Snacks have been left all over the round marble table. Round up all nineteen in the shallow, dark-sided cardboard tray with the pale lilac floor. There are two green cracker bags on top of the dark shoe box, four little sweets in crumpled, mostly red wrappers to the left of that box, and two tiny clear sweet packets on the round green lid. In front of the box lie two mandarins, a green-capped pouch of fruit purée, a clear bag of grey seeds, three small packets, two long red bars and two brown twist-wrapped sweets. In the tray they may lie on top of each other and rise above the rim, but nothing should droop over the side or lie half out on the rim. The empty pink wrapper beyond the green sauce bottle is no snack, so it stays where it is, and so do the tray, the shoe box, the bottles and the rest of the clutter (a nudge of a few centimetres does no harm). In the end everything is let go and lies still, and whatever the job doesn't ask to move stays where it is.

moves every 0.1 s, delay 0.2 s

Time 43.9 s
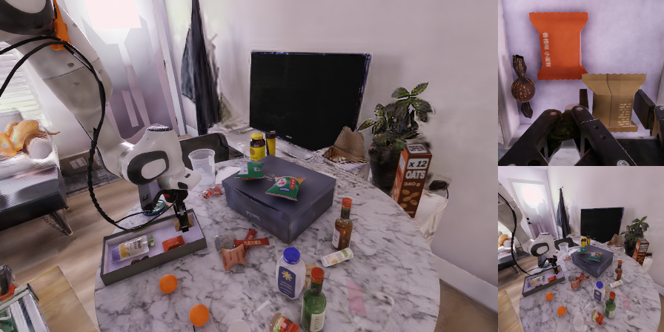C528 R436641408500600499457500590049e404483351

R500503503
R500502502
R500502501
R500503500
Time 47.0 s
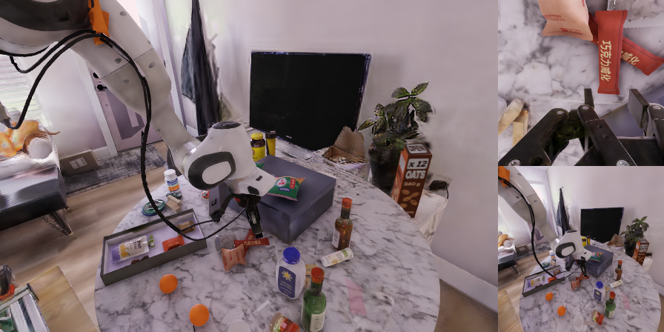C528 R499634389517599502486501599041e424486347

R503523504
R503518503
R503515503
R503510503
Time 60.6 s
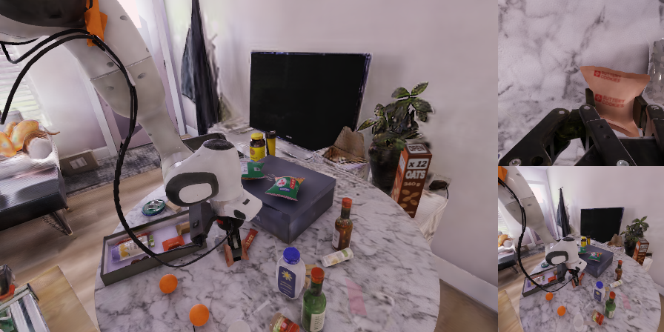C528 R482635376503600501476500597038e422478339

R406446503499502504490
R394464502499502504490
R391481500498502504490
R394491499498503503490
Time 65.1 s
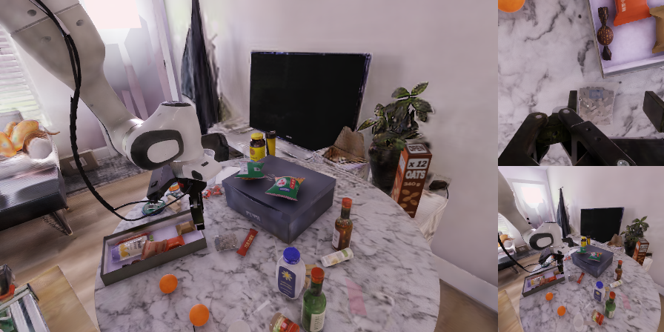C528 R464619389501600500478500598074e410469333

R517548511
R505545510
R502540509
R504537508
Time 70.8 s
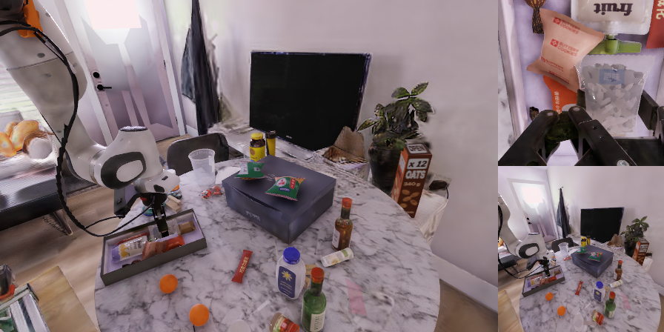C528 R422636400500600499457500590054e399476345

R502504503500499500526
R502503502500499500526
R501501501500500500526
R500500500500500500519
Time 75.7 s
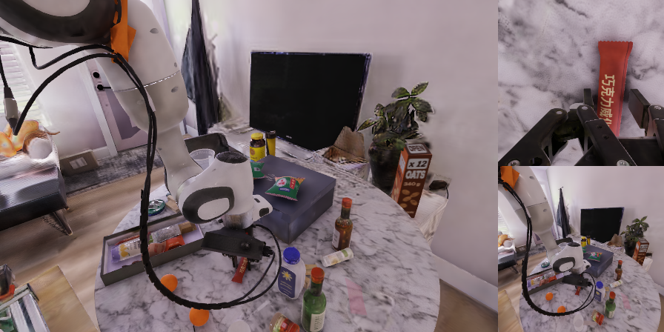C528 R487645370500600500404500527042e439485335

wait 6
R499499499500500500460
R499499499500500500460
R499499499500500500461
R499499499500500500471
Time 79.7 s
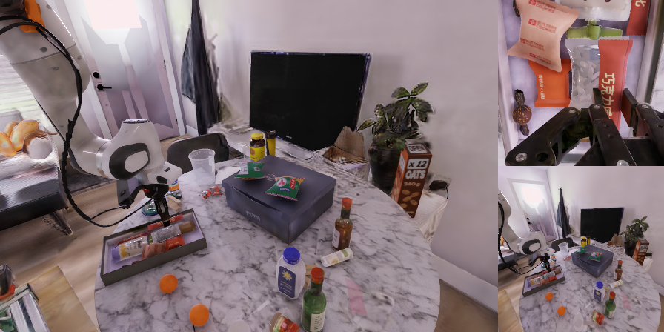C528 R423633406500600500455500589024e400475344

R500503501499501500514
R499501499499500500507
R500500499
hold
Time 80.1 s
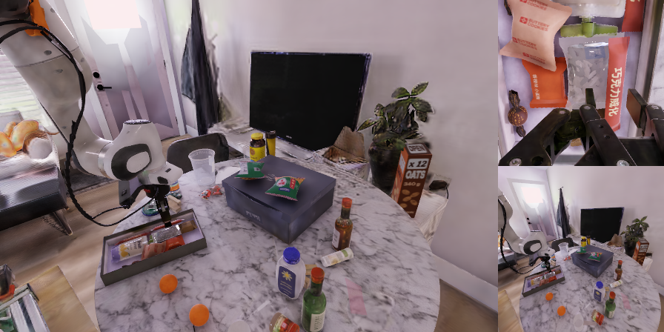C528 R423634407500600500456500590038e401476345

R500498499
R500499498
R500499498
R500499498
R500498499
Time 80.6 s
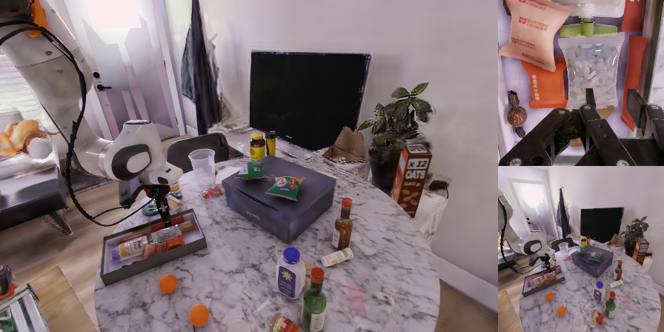C528 R423634407500600500456500590038e401476345

hold
hold
hold
hold
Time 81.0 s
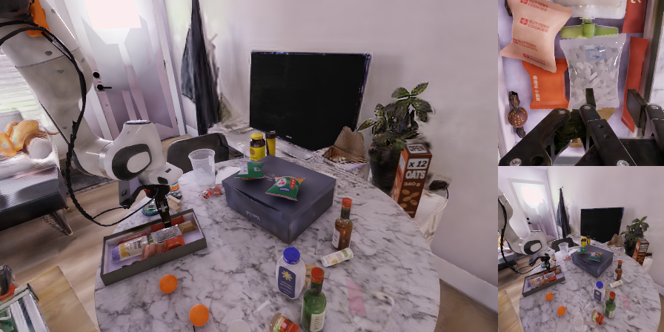C528 R423634407500600500456500590038e401476345

R500486499
R500474499
R508457485500498501500
R514444470500497501500
R525449444500495502500
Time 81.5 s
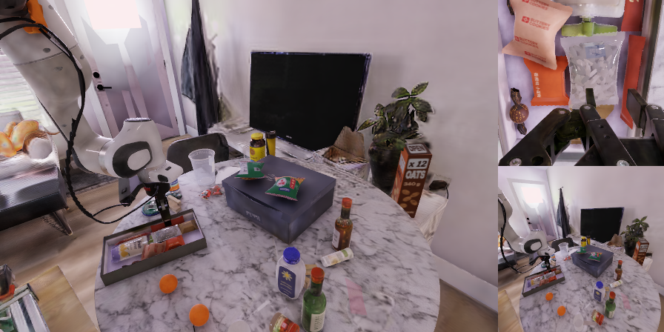C528 R424630408500600499456501590038e401473341

R532459423500493503500
R536475408500490503534
R538486402499489504534
R538491404500488504531
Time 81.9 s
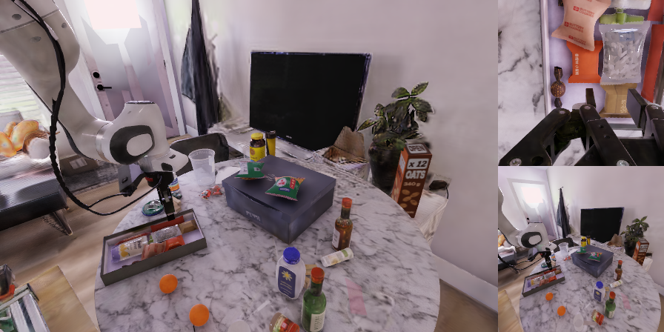C528 R434618392499600497453502588040e404464328

R537493408501488503522
R538495412502488503513
R538496414502488502500
R537503418503489501500
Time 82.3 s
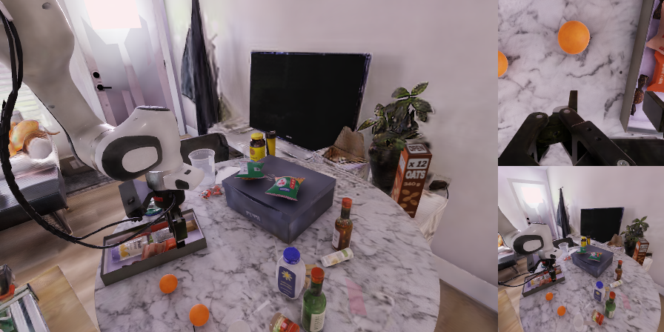C528 R448617363495600493446503584072e409459315

R536510421503490501500
R528521441504492500500
R521530458503494499500
R513536478502495498500
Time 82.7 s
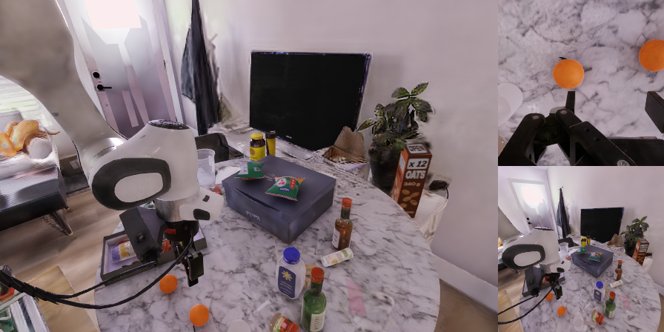C528 R459619338491599493440500580072e413459310

R508540489500495497500
R507541495499496496500
R508540498499496496500
R510538498499497497500
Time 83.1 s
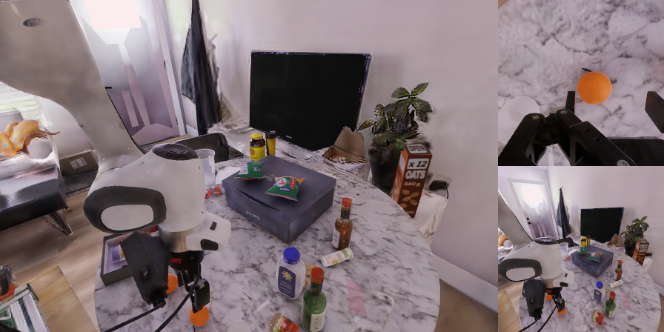C528 R460628333490599495439498579072e419462315

R511537497500497497500
R511533496500498497500
R511529496500498497500
R510523496500498497500
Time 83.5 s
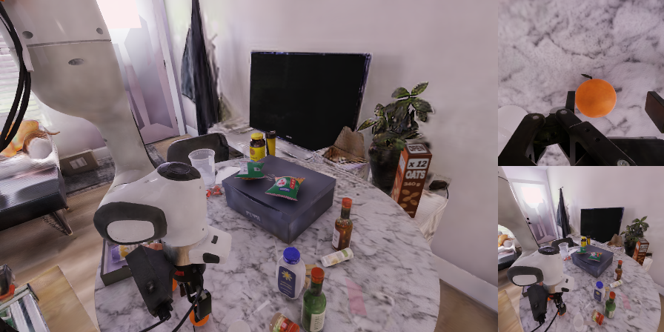C528 R460637334490599495438498578072e427468322

R509518497500498496500
R508512497500498496500
R507508496500498496500
R507505496500497496500
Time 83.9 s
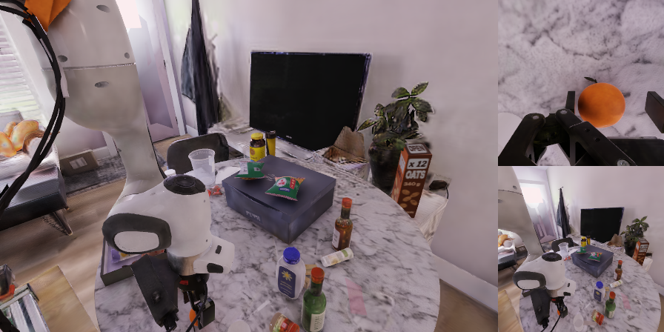C528 R460642334490599495438498578072e433473325

R508504496500497496500
R508503496500498496500
R507503495500498496500
R505503496500498497500
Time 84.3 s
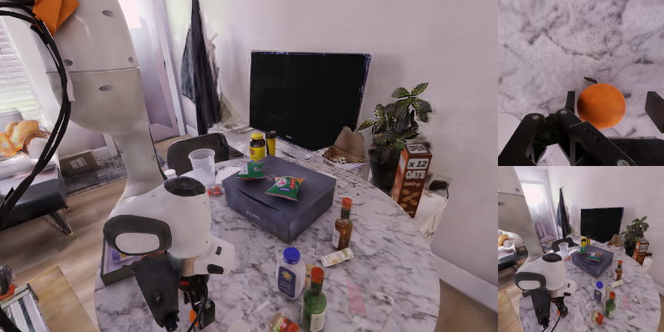C528 R461642334491599495438498578072e433473325

R503503497
R502502498
hold
hold
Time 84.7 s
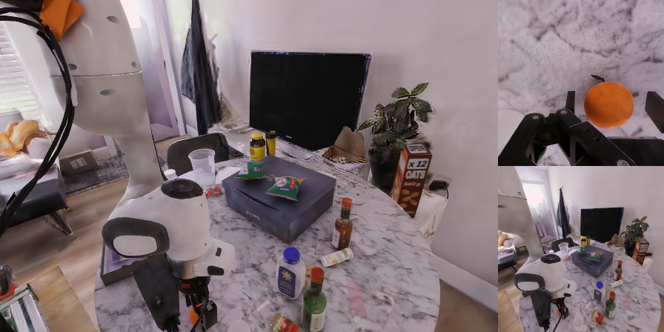C528 R462643333493600494436500577072e434474326

hold
hold
hold
hold
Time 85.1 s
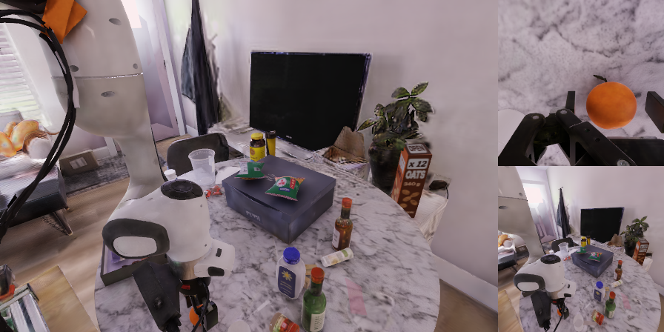C528 R462643333494600494436500577072e435475326

hold
R499499500500500500460
R499499500500500500460
R499499500500500500460
R499499500500500500460
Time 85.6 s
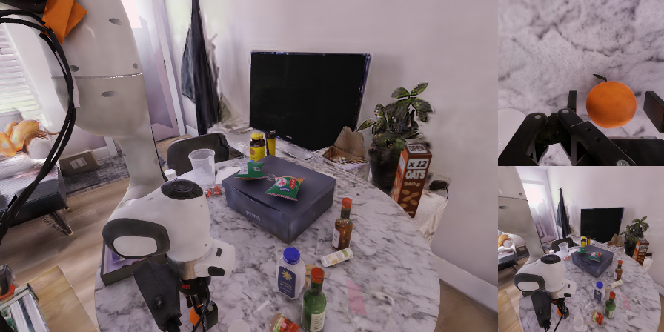C528 R462643333494600494436500577059e435475326

R499499500500500500460
R499499500500500500460
R499487500500500500460
R499475500500500500460
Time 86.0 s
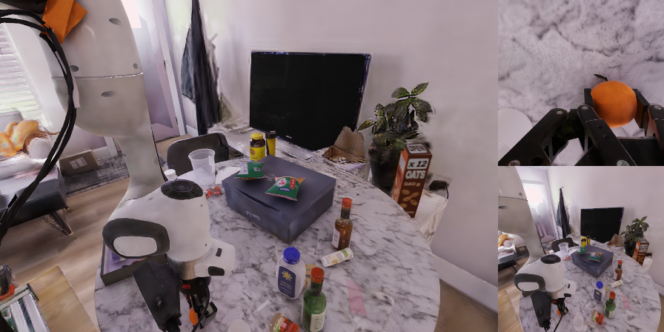C528 R462643333494600494436500577041e434474326

R496452502
R490432506
R472420522
R453417536503502502490
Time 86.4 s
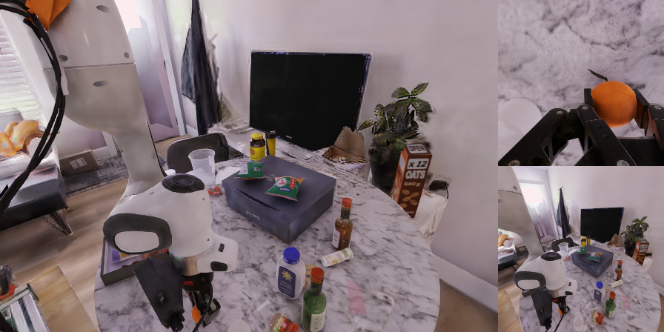C528 R466636332496600492435503576041e427469322

R432436550504503503490
R420455558505504502490e464475434
R415474557504504502490
R416488553502503500490
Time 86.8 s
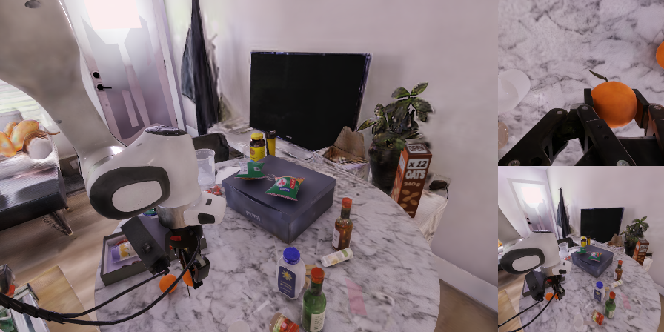C528 R455617347497600495434502575041e411458309

R415496544
R414499538500503499490
R413501530500503498490
R411501524501503498490
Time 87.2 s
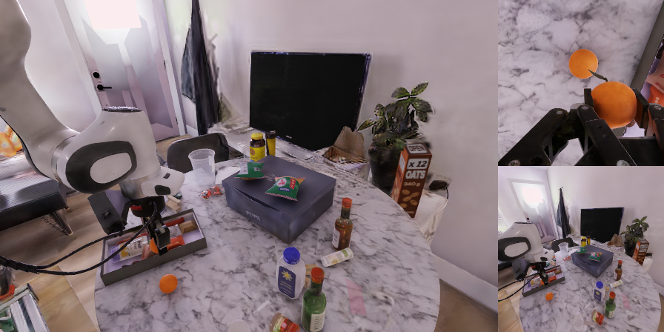C528 R430614364497600498434500575041e404456305

R414514518502503498490
R418527514502503498490
R441547508501503498490
R462563503499503498490
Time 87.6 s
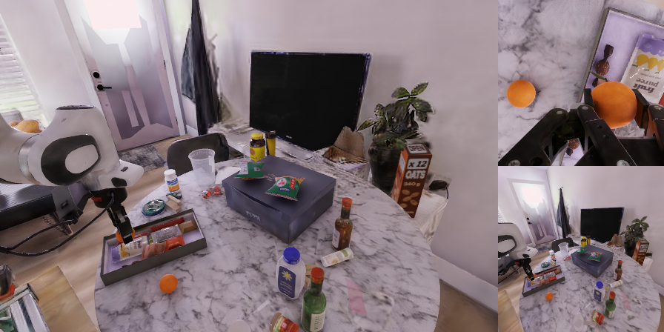C528 R404615373499600501434499575041e398457311

R483563500498503499490
R495556501497503499490
R499543504498503499490
R500532505499503500490
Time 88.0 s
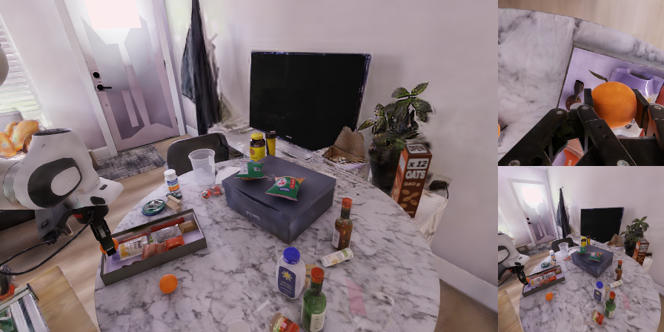C528 R394629372500600501434499575041e394463327

R499520505
R498512503
R498506502
R498503502
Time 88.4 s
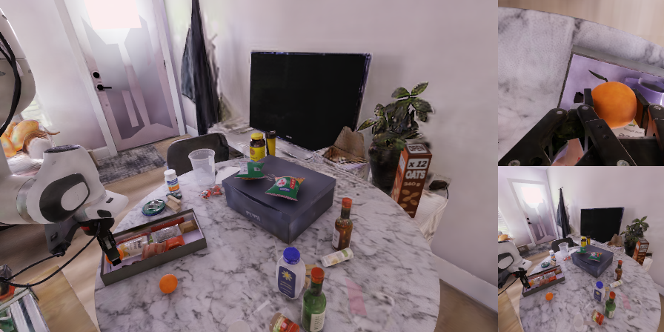C528 R395636373500600500435500576041e394469337

R498503501
R498503501
R498503500499502500514
R499503500499501500514
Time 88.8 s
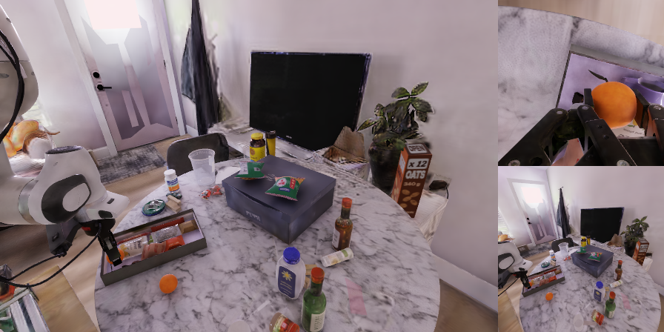C528 R395637373500600500435500576041e394470338

R499502500499501500514
R499502500500500500508
hold
hold
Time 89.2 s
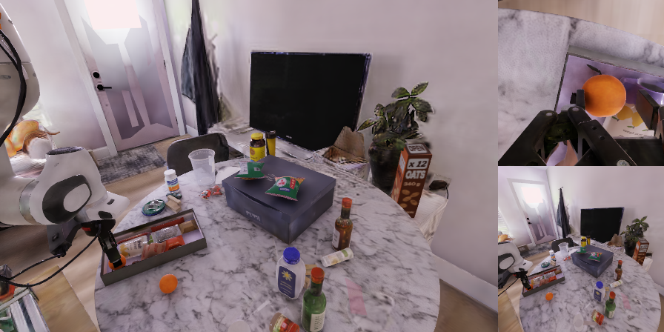C528 R394637373500600500437500577055e394470338

hold
hold
hold
hold
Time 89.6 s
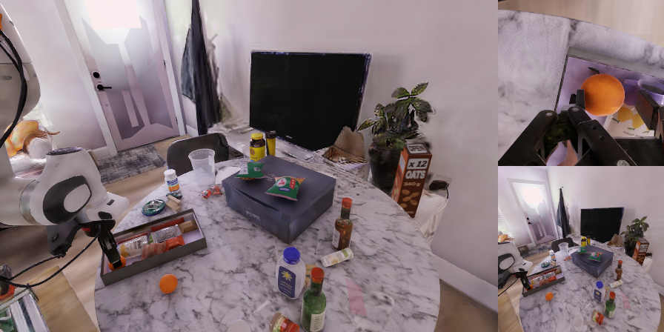C528 R394638373500600500436500577055e394470339

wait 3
R501489499
R501478499
R505456498499496500500
R510435495498492500500
R532431489497485501500
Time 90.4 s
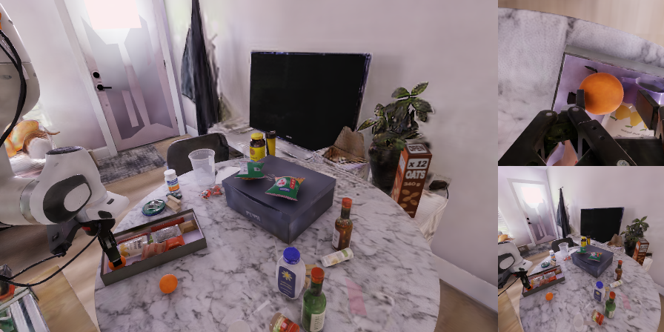C528 R394636375500600501436499577055e394468334

R552434482497479502500
R570453470496474503500
R580471462495471504500
R579485451495470504516
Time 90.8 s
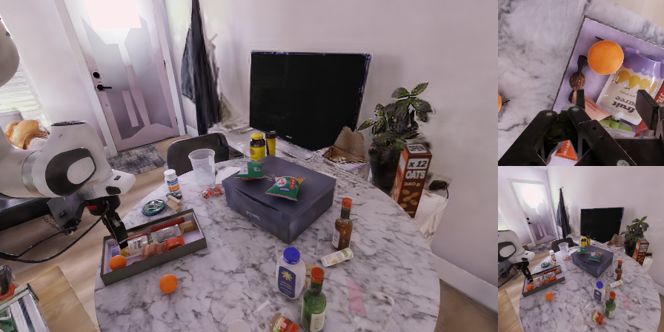C528 R407620375500600499425501566055e398460319

R574493445494470504516
R559508447495474504514
R546520453496479504500
R525528467497485503500
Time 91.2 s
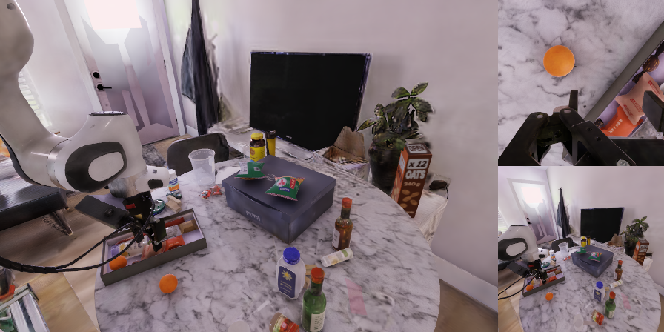C528 R433618362499600495410502544071e404458312

R512535481498491502500
R504537490499494501500
R500536496499495501500
R501534499499496501500
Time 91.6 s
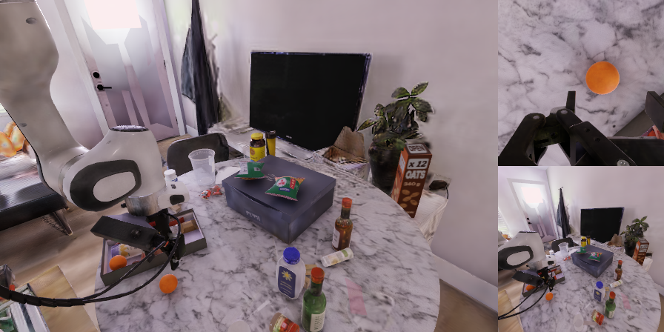C528 R439625354498600493406500535071e409460318

R503532501499497501500
R504531501
R504530501
R504526501
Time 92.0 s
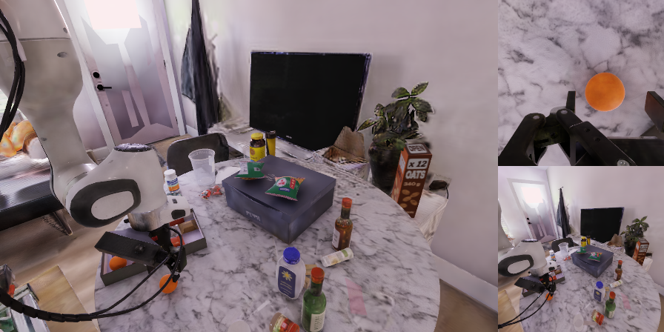C528 R438634354498600492406501533071e413466329

R504522501
R504516501
R503512501
R503507501
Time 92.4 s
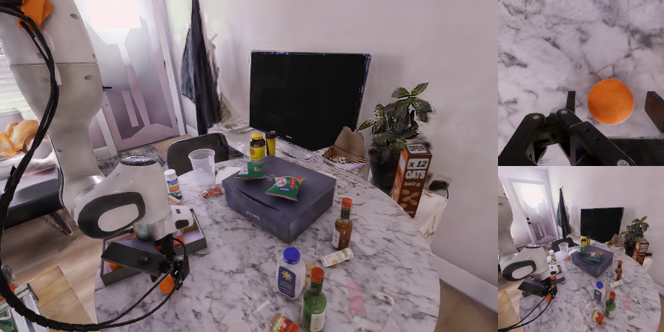C528 R438641353497600491406500533071e418472335

R502503501
R503501500
R503500500
R503500500
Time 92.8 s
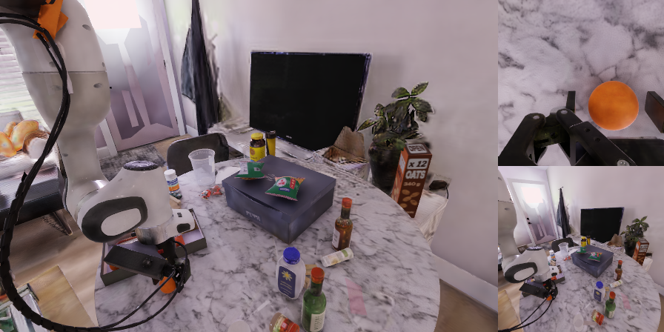C528 R438643354497600491406500533071e420474336

R502500500
hold
hold
hold
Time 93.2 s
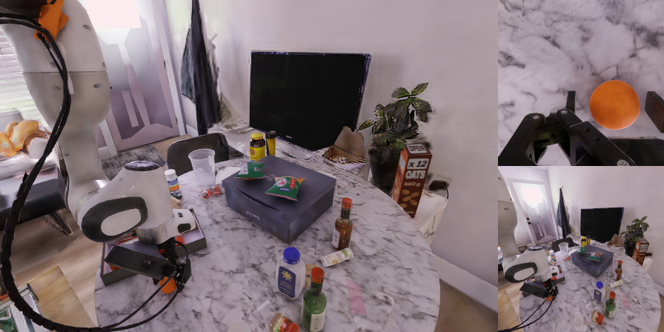C528 R439643354497600492405500532071e420474336

hold
hold
hold
R500500500500500500460
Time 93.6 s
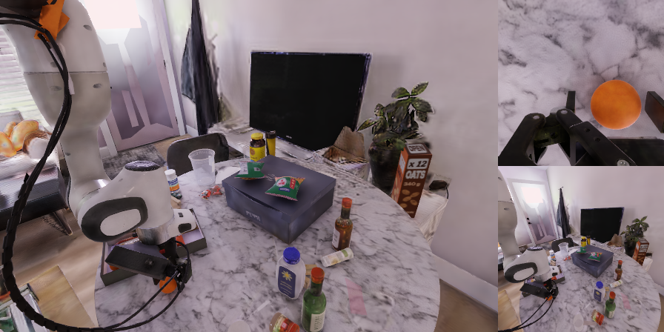C528 R439643354497600492405500532071e420474336

R500501500500500500460
R500501500500500500460
R500501500500500500460
R501501500500500500460
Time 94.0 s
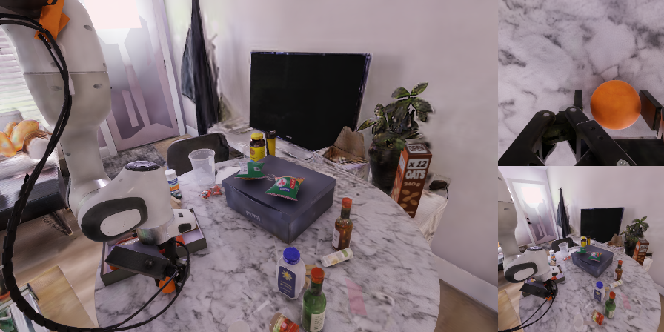C528 R439643354497600492405500531049e420474336

R500500500500500500460
R500486500500500500461
R500472500500500500461
R501447504
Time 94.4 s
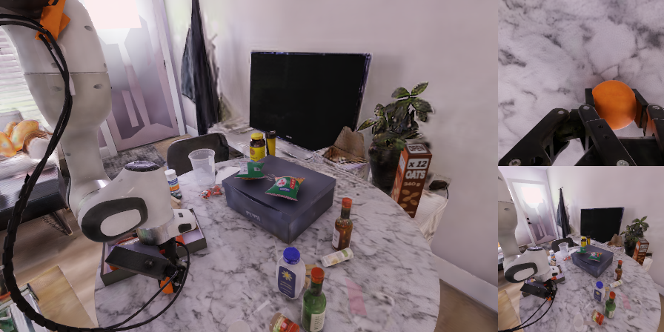C528 R439643354497600492405500532039e419473335

R498424508
R494413529501508501490
R487411546504517501490
R486434565505525501490
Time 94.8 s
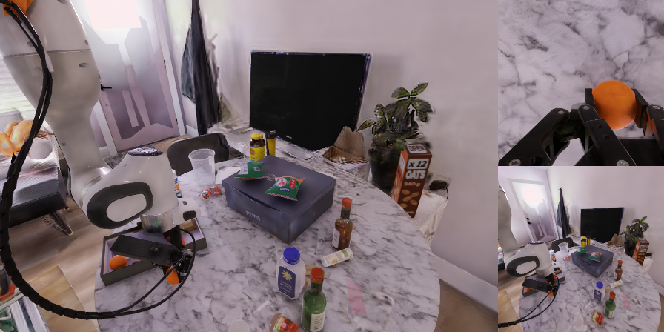C528 R445630358500600491405503531039e412466328

R491457577505531501490
R498492582503533500490
R502519584501534499490
R501551563498527499490
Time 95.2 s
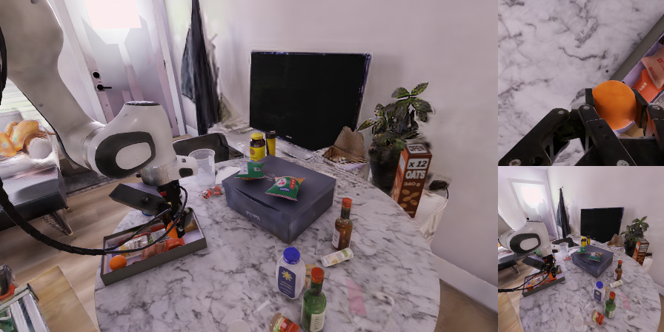C528 R443613380499600501416498555039e406461320

R501574544496521499490
R501573524496513499490
R503562512497509499490
R504542507498506499490
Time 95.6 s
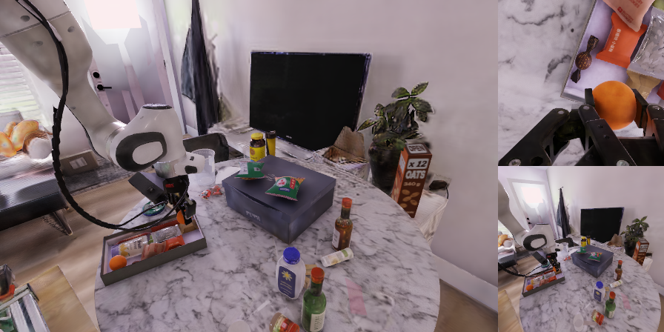C528 R443627396500600501430499571039e406470336

R503525507500504500490
R501510507501503500490
R500502507
R499498505
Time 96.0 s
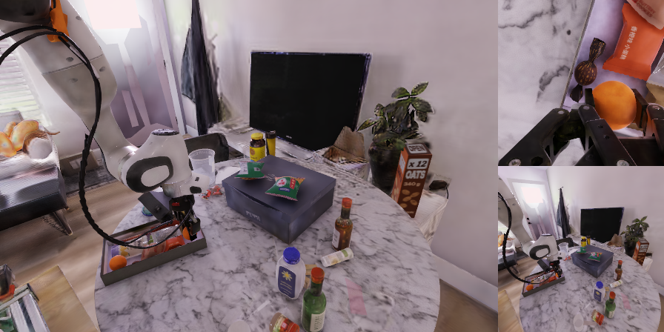C528 R444639396500600499432501574039e408479346

R498496504
R498497503
R498497503
R498497503500501500516
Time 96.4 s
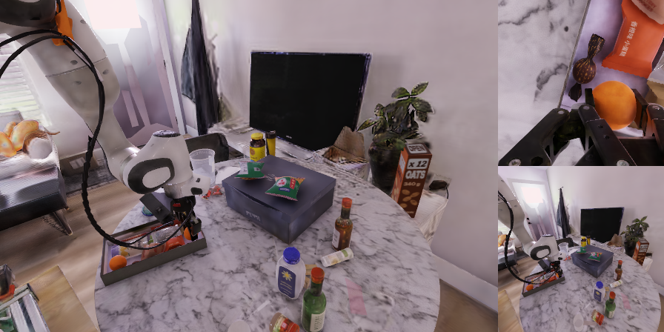C528 R445639397500600500433501574039e409480347

R498498502500501500516
R498498501500501500516
R498498500500501500510
R498498499
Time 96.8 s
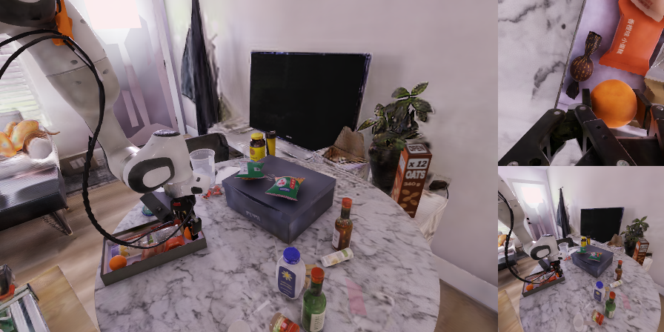C528 R445639398501600500433500574054e409480347

R498498499
R499498499
R499498499
R499498499
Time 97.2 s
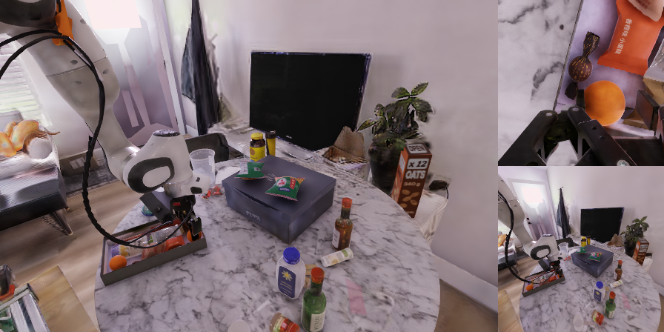C528 R444639398500600500434500575055e409479347

R499499499
R499499498
R499499498
R499500498
R499500497
R500500497
R500500497
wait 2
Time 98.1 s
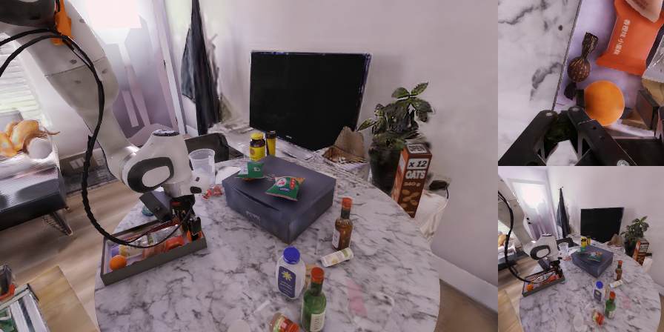C528 R444639398500600500433500575055e408479347

hold
hold
R501488500
R501476500
R501460515500497500500
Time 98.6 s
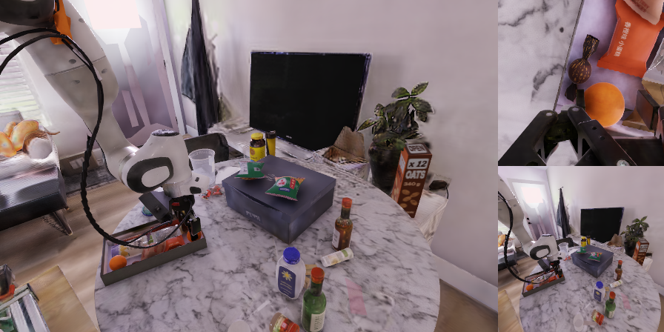C528 R444639397501600500433500574055e408478346

R498448529499493501500
R497453554499487502500
R498464574499482502500
R501481589498478501500
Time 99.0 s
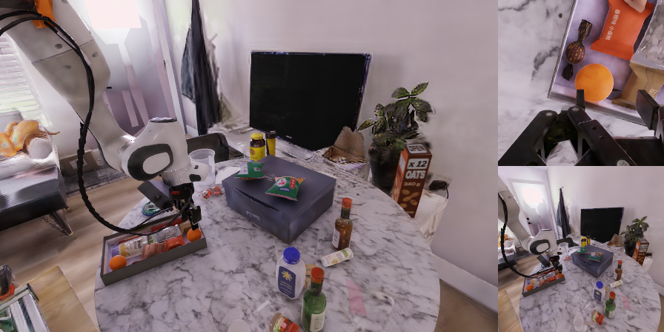C528 R444626404502600501429500570055e406475343

R505497595498474501500
R506510599497471501500
R507519602497470501500
R508526600497473501500
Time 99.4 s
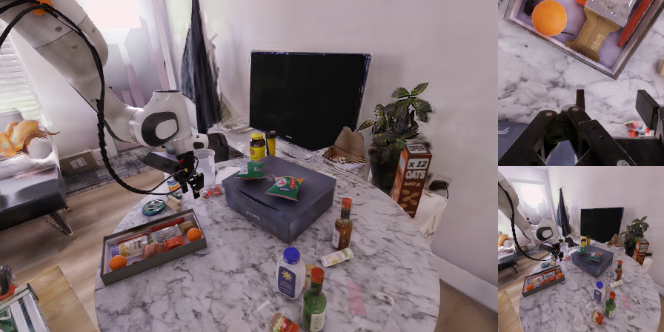C528 R443616429501600503415500553055e405477345

R508530598497475501500
R508534580497481501500
R507537563498485502500
R506533541498490502500
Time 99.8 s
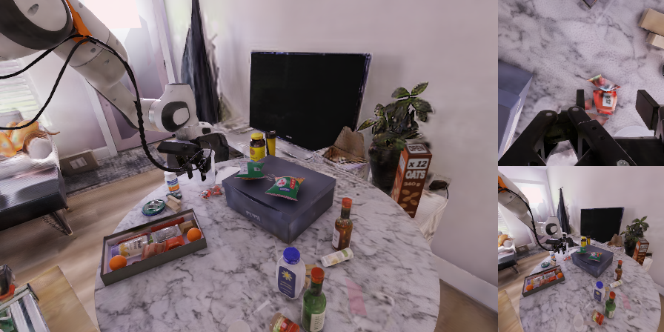C528 R444618454502600501405501532055e407491356

R504526525499493502500
R503518515499495502500
R501512509499495503500
R499509507498495503500
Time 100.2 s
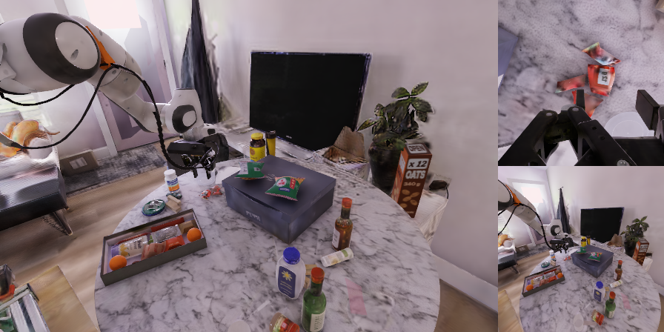C528 R446624463503600501404502528055e409502362

R499509505498496503500
R500509506499497502500
R500506507
R500502506
